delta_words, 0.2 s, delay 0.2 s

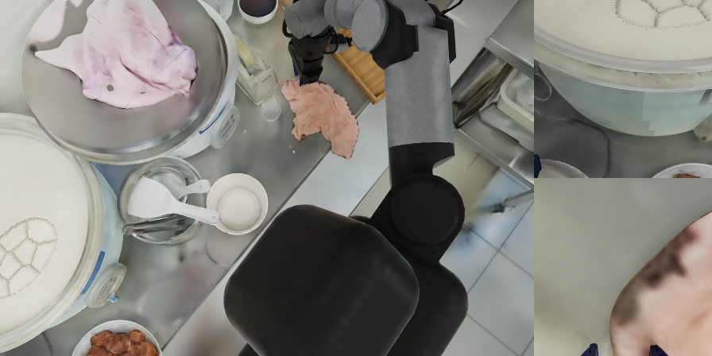R 87 1055 527, 0 100 0, 35 0 -94, 30. L -429 772 -188, -40 57 72, 88 2 48, 103. Camera 1072, 0 97 24, 100 0 0

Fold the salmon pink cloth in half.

R down 1 near 1 tipaway 0 close 30
